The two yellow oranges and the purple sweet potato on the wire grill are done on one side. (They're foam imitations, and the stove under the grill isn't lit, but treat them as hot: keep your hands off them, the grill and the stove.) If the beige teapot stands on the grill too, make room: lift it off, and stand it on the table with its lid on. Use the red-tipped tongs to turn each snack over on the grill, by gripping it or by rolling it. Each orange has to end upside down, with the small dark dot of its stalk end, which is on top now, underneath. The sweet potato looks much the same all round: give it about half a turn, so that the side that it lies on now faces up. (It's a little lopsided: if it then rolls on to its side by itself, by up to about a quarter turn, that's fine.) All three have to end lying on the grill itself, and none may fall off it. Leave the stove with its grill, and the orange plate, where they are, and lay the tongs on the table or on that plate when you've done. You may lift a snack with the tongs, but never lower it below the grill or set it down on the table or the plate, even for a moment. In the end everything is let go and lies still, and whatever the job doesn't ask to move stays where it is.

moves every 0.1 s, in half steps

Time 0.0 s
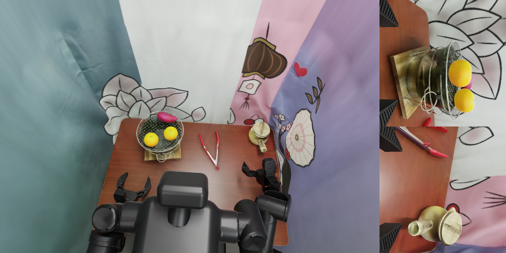C560 R586785367486560579598498518108e570770243 L437786349519527595598501480108e418735212

R491516517498498498490
R483530534496496496490
R464542551495494494491
R453548562495494494495
R426544571497490492500e525512560
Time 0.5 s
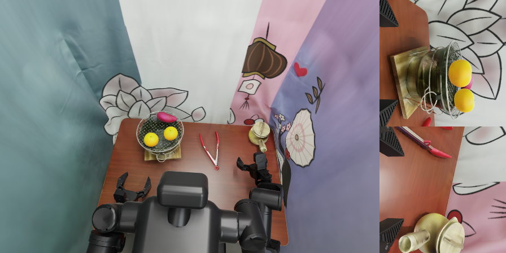C560 R579794377487563576598494521097e573772250 L437786349519527595598501480108e418735212

R410536578499490490500e522514568
R389520566503490492500
R380504557507492491500
R380494532513494493500
R383488516519496492500
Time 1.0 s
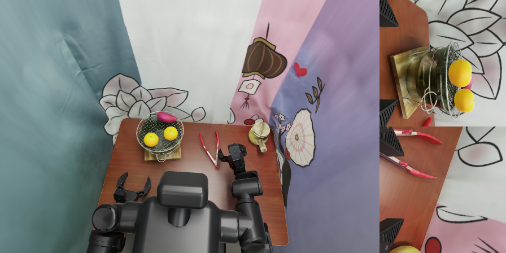C560 R555796391490558581596483524097e571775259 L437786349519527595598501480108e418735212

R401498491520500494500
R412508476520502498500
R437522467516504499500e503482440
R451532464512502499500e520478450
R476524478
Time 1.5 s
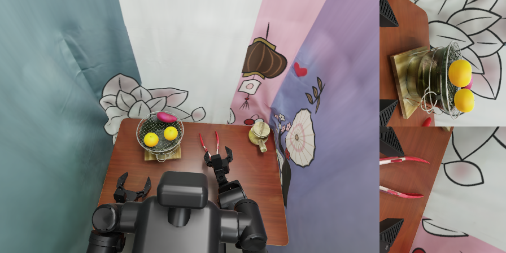C560 R539796387494544590596477518097e567773248 L437786349519527595598501480108e418735212

R489518487
R500504498
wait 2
R498516504501500510500
R497530510502500520500
R499552514502500526500
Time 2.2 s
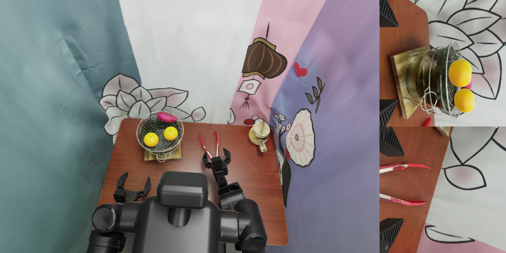C560 R537800388489541590597485519097e566772247 L437786349519527595598501480108e418735212

R500560520502500528500e515500511
R502564520498502522500e526502522
R504554524499500512500
R496538520501498506500
R497534514500500504500
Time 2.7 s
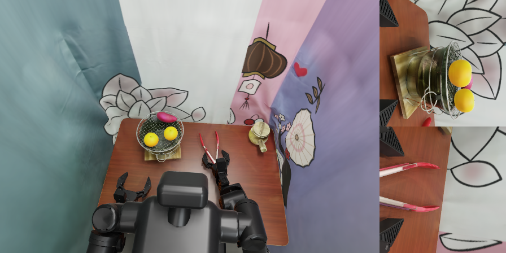C560 R536813392483540590598499519097e568773250 L437786349519527595598501480108e418735212

R497514510e516502517
R496504504e519498512
R498496504
R496496502
R498496502
R498498502
hold
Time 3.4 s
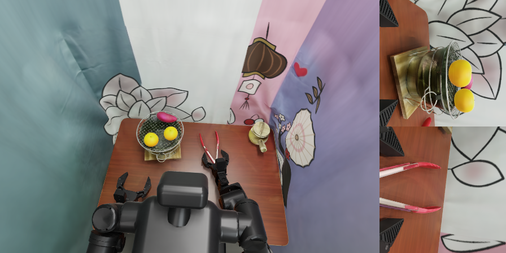C560 R536815393483539590598500519097e570773252 L437786349519527595598501480108e418735212

hold
hold
hold
R500500500500500500462
R500500500500500500462
R500500500500500500466
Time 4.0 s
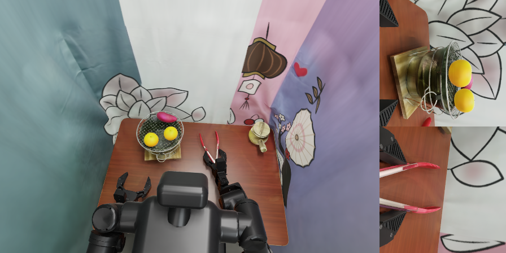C560 R536815393483539591598500519071e570773252 L437786349519527595598501480108e418735212

R500500500500500500482
R502504500498500500494
R500504500
hold
hold
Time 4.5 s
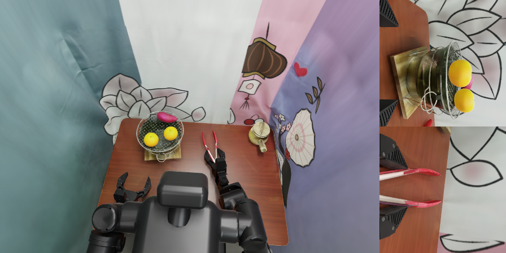C560 R536814393483539591598500519062e570773252 L437786349519527595598501480108e418735212

R502502498500500498507
hold
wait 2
R501482494
R503460490
R501436490505498494500
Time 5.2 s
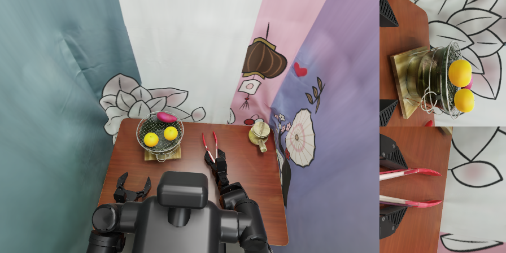C560 R536811391483541590598498519062e572772251 L437786349519527595598501480108e418735212

R501422494511496487500e538486495
R494434501520490470500e549486508
R485448507526484454500
R479458510528482447500
R479456514528482447500
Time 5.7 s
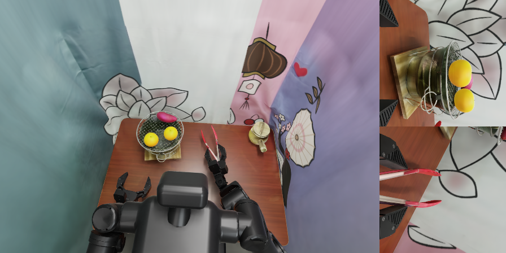C560 R536799392487530595588460525062e583769254 L437786349519527595598501480108e418735212

R477454514528482447500
R475452514529482445500
R473454514531484445500
R473454514532484447500
R473454514532484449500
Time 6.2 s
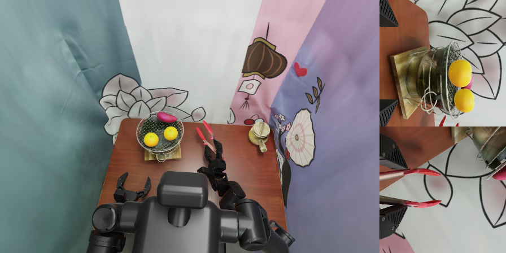C560 R531790395485512598554418519062e592766264 L437786349519527595598501480108e418735212

R475450514534484449500
R473452514536484449500
R473452516536484449500
R473454516536484451500
R471452517538484451500e513490535
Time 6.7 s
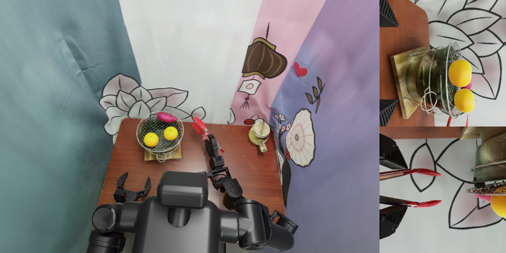C560 R526778398473491596509401493062e598762274 L437786349519527595598501480108e418735212

R471452517538484453500e511490535
R473454516538484453500
R473454516540482452500
R471452517542482454500
R473454516542482456500
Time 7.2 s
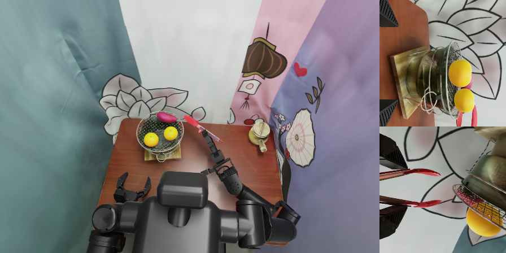C560 R520768402452475584472414458062e601759283 L437786349519527595598501480108e418735212

R471454517542482456500
R473454518542482456500
R473452518544482456500
R473454518545482458500
R471456519545480458500
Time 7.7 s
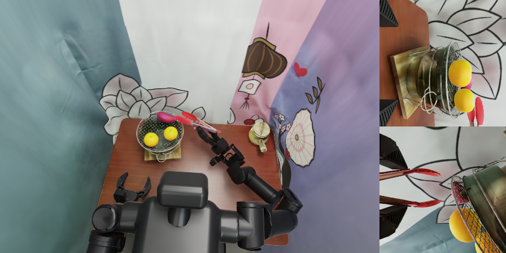C560 R513758405429469563455452425062e603754295 L437786349519527595598501480108e418735212

R473460518541480462500
R476460520537482465500
R475468516533484469500
R479470512530486473500
R481484510522490478500
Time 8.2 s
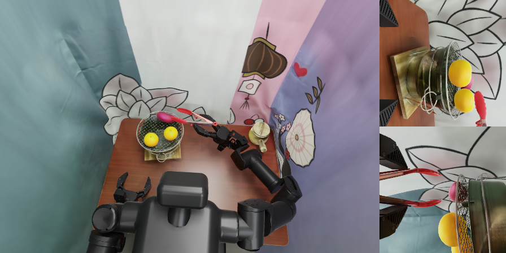C560 R508751408413476543458490410062e602749306 L437786349519527595598501480108e418735212

R481490510519492482500
R486496505509494489500
R494494505
R498496500
R498498500
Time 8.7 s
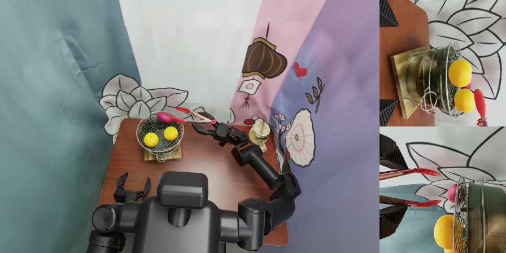C560 R506750409410479539460499408062e601747309 L437786349519527595598501480108e418735212

hold
R496498500
R496498498
hold
hold
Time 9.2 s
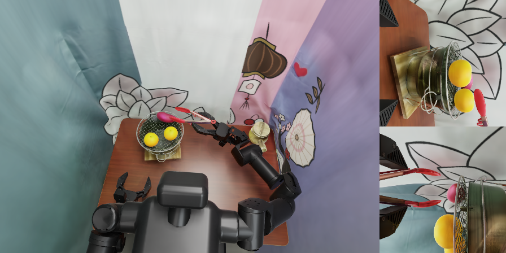C560 R506750409410479539461498408062e600748309 L437786349519527595598501480108e418735212

hold
hold
R476516506500500502514
R455532510500498504507
R441546515
R444546521
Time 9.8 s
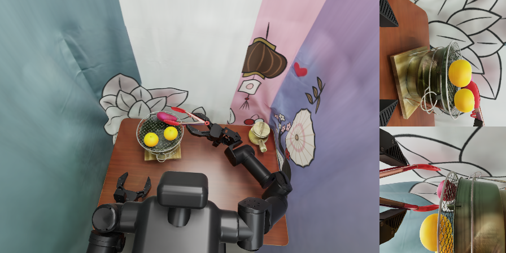C560 R497756411410478538462498408072e593752313 L437786349519527595598501480108e418735212

R454536520
R465530515
R485516509
R496506504
hold
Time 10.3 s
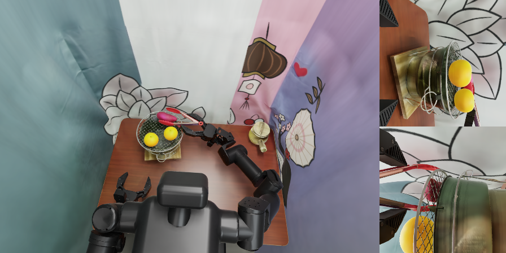C560 R491761413410477538462497408072e586755316 L437786349519527595598501480108e418735212

hold
hold
hold
R500500500500500500471
R500500500500500500471
R500500500500500500476
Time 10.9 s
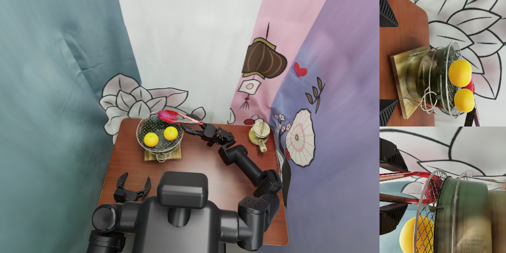C560 R491761413410478538462498408054e587755316 L437786349519527595598501480108e418735212

R500500500500500500489
R500500500500500500490
R500500500500500500490
R500500500500500500490
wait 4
R500480500492502503490
R498462500484504505490
R496450496473506510490
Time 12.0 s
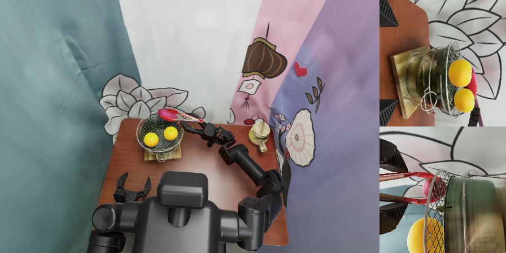C560 R491757414412479543459488410053e590753315 L437786349519527595598501480108e418735212

R494454497461508515490
R489460493450510520490
R487470491442510521490
R487476489440508523490
R489478493440508525490
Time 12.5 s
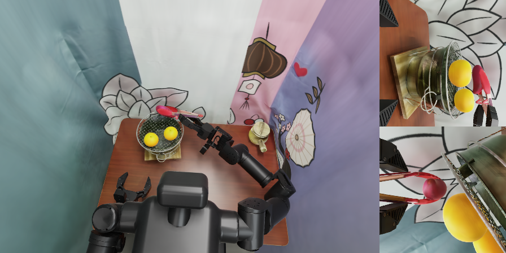C560 R489749415421489560458440432053e596750311 L437786349519527595598501480108e418735212

R488484495438508523490
R488486497438508523490
R488488497438506523490
R486492497436506524490
R486492497436506524490
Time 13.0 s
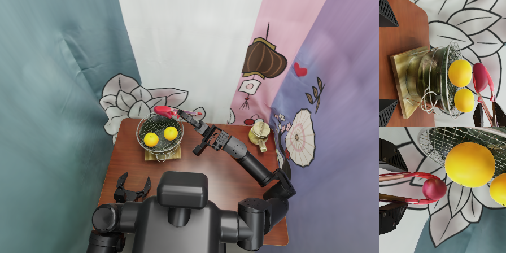C560 R487748415426511566471406483053e595751311 L437786349519527595598501480108e418735212

R486492499438506523490
R486498501436504522490
R484498501435504520490e461518517
R486494505437504519490e456516524
R486498505435504520490
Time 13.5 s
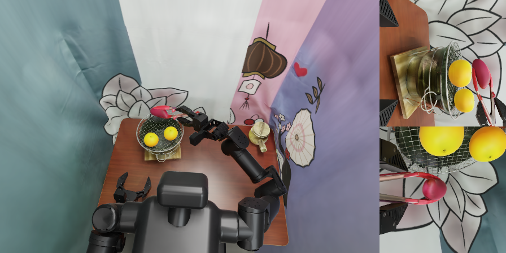C560 R484750415425536555488410542053e587754316 L437786349519527595598501480108e418735212

R489504507435502516490
R487500507435502516490
R489504509435502516490
R487508507435500514490
R489514509435498512490
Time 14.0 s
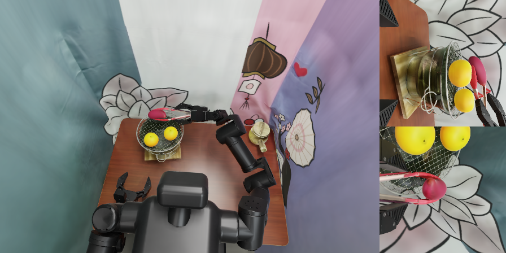C560 R481754416420553528497451587053e576751326 L437786349519527595598501480108e418735212

R487514511437498510490
R489518513444498507490
R489520511452496506490
R493528509460496505490
R495532506464496503490
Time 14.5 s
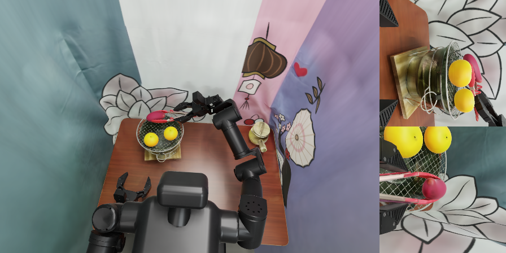C560 R480761418416555501497494600053e565743336 L437786349519527595598501480108e418735212

R496532502476496502490
R494530503488498501490
R496520500e503488506
R498508498e506488505
R504502500
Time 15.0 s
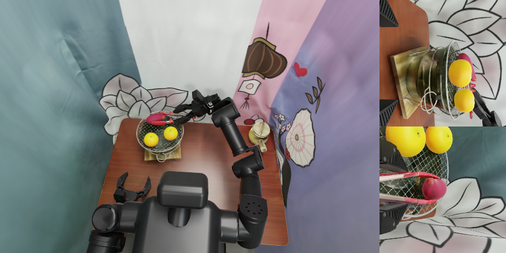C560 R479765419416554495495502600053e563739339 L437786349519527595598501480108e418735212

hold
hold
hold
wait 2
R498500498500498500517
R498500500500500500517
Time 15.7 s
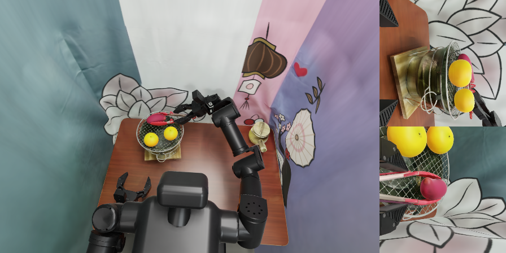C560 R479765419416554495495502600060e563739339 L437786349519527595598501480108e418735212

R500500500500500500513
hold
hold
hold
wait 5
R504480502
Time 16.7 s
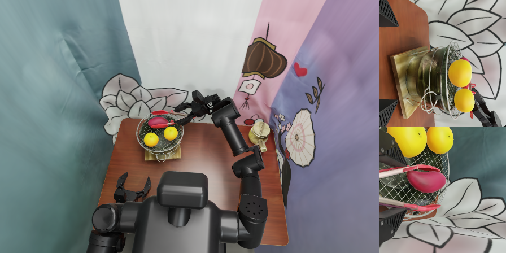C560 R479765418416554494495502600070e564739339 L437786349519527595598501480108e418735212

R510462501
R516434503
R522420500500502504500
R544432476501506514500
R566454452502512524500e587552442
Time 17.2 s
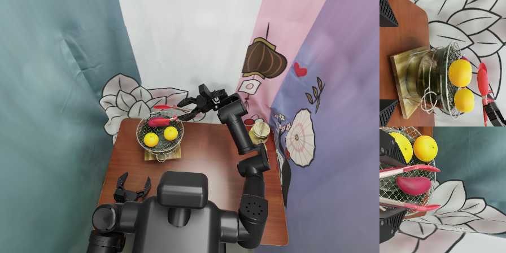C560 R485749415412548497497502600070e571739336 L437786349519527595598501480108e418735212

R584494430500516522500e601576411
R587516418499516516500
R579522419499516510500
R574524423498514504500
R560520433500512496500
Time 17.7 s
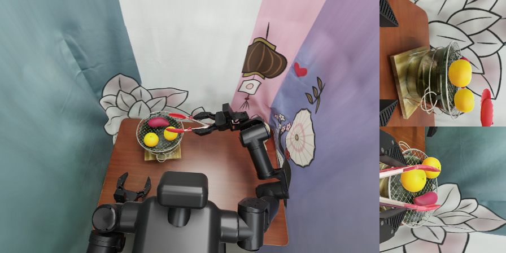C560 R505751397408538509510502599070e591753314 L437786349519527595598501480108e418735212

R553520441499510492500
R536518453499506488500
R527522466497506484500
R512512481497504490500
R503504494
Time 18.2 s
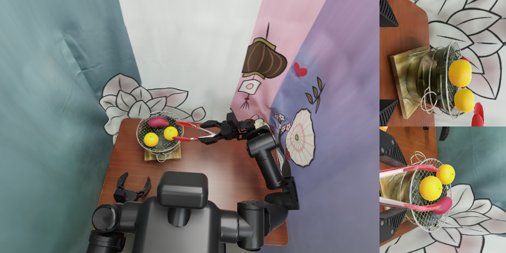C560 R512755389412546513516503599070e598752306 L437786349519527595598501480108e418735212

hold
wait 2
R493504513500488496500
R488506525499476494500
R471514539501474492500
R453526538501474492500
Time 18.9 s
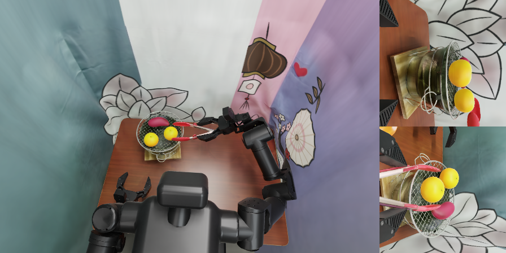C560 R508758393413550499501502600070e595749314 L437786349519527595598501480108e418735212

R442534521499482494500
R445534511500492498500
R456528502
R466526501
R482516500
